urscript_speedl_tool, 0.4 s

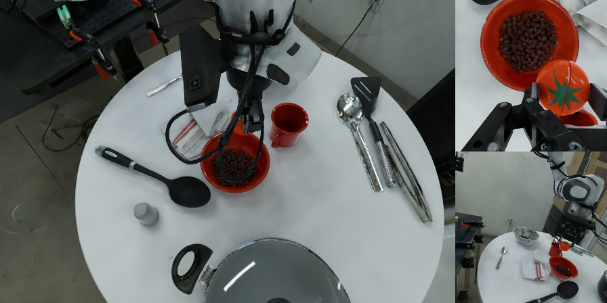R 38 409 282, 1 100 1, -14 -1 99, 52. Camera 579, 0 89 45, 100 0 0

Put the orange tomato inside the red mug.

speedl(in_tool([-0.103, 0.054, 0.005, 0.00, 0.00, 0.18]), a=5)
rq_move(218)
